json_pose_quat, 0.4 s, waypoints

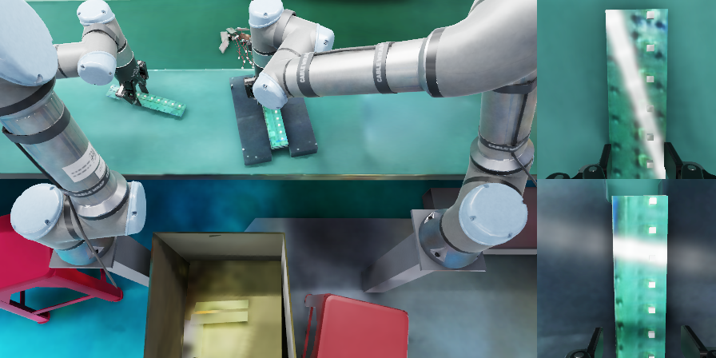R 405 -10 69, 0 -2 -100, 19 -98 2, 68. L 444 397 31, -1 0 -100, 95 -31 -1, 47. Camera -240 -29 909, 42 2 -91, 1 -100 -2
{"right": {"position": [0.405, -0.010, 0.069], "rotation": [0.010, 0.995, 0.095, -0.003], "gripper": 0.068}, "left": {"position": [0.444, 0.397, 0.031], "rotation": [0.002, -0.810, -0.587, 0.003], "gripper": 0.047}}

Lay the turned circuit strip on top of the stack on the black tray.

{"right": {"position": [0.395, -0.024, 0.153], "rotation": [-0.154, 0.983, 0.099, -0.024]}, "left": {"position": [0.414, 0.302, 0.171], "rotation": [-0.203, -0.859, -0.468, 0.050], "gripper": 0.008}}
